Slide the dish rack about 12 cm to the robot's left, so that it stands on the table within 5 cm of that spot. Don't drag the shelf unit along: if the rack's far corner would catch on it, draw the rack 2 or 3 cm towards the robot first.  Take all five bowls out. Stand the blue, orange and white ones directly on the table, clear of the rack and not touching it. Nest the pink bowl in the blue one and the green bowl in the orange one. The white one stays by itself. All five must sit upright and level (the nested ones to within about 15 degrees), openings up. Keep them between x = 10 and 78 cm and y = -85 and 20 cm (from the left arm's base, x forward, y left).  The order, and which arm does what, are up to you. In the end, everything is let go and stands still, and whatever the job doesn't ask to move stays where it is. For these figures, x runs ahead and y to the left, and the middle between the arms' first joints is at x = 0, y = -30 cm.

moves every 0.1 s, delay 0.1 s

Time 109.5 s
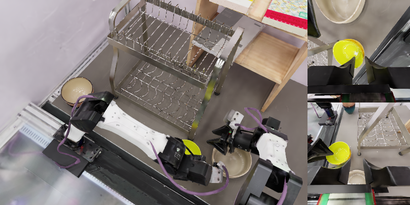C559 R546718343417531546550507586042 L530725318544587522485531406032

R486495523505504497500 L486453491
R490494523505504497500 L474465488499505500500
R491494523505504497500 L464477486500507501500
R490496521505503498500 L456485484500510502500
R493495516505503498500 L464492488500508503500
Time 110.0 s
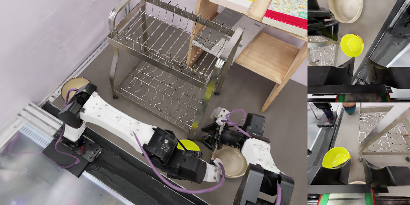C559 R540720347417531547551507586042 L522710313549585516479530407036

R494494516505503498500 L466498488500508502500
R494494516505503497500 L464504488500509502500
R491495516505502497500 L456508486501511502500
R494495513505502497500 L468503485500510501500
R495495514505502498500 L472500483498510499500
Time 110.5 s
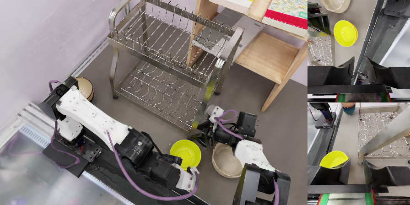C559 R535721350418531548552506585042 L506709309550586511467530411036

R494497514504503498500 L472503484497510498500
R491499515504502498500 L462509483498512499500
R493499513503502498500 L470507484499510500500
R498498511503502498500 L472504482497511498500
R501497509503502499500 L471506483497510498500
